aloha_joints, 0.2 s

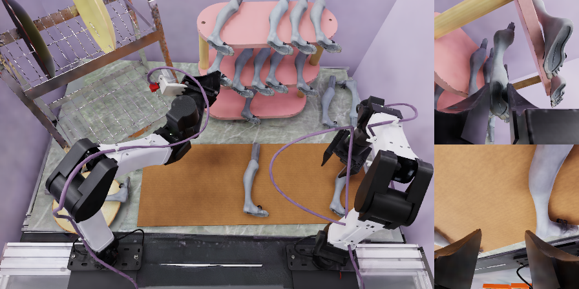R joints -19 92 66 -62 -5 20, 250 -360 94, 7 7 -100, -61 -78 -10, 56. L joints -42 98 58 47 -32 -63, 430 10 290, 98 -17 12, -17 -37 91, 22. Camera -184 19 944, 52 -2 -86, 0 -100 3
[-0.725, 1.708, 1.019, 0.826, -0.551, -1.092, 0.25, -0.326, 1.600, 1.159, -1.090, -0.088, 0.343, 0.64]

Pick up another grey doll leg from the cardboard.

[-0.700, 1.778, 1.071, 0.749, -0.567, -1.071, 0.00, -0.387, 1.610, 1.101, -1.038, -0.001, 0.236, 0.64]
